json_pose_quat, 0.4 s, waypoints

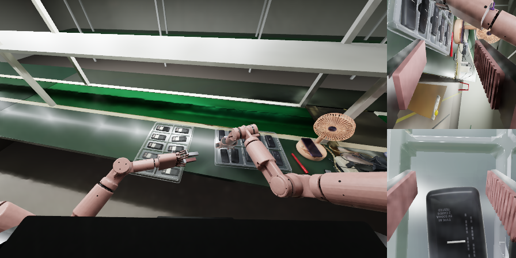R 608 -194 21, 42 -3 -90, -7 -100 0, 56. L 442 3 168, 35 -90 -25, 9 -23 97, 40. Base. Camera 63 -2 761, 70 2 -71, 2 -100 -1
{"right": {"position": [0.608, -0.194, 0.021], "rotation": [0.008, 0.975, -0.033, 0.218], "gripper": 0.056}, "left": {"position": [0.442, 0.003, 0.168], "rotation": [0.603, 0.776, 0.146, 0.112], "gripper": 0.040}, "base": [0.000, 0.000, 0.000]}

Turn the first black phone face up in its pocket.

{"right": {"position": [0.578, -0.191, 0.018], "rotation": [0.001, 0.976, -0.003, 0.219], "gripper": 0.057}, "left": {"position": [0.443, 0.003, 0.168], "rotation": [0.603, 0.776, 0.147, 0.111]}}
